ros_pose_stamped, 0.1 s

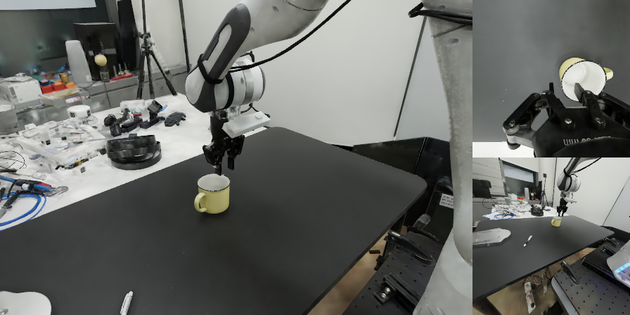R 610 -101 111, 0 0 -100, 0 100 0, 45. Camera 27 419 559, 63 -62 -47, -70 -72 0
pose: {position: {x: 0.6095, y: -0.1010, z: 0.1112}, orientation: {x: 0.002, y: -1.000, z: -0.001, w: 0.002}}
gripper: {position: 0.0445}

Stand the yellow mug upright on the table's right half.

pose: {position: {x: 0.6056, y: -0.1028, z: 0.1018}, orientation: {x: 0.002, y: -1.000, z: -0.002, w: 0.002}}
gripper: {position: 0.0448}
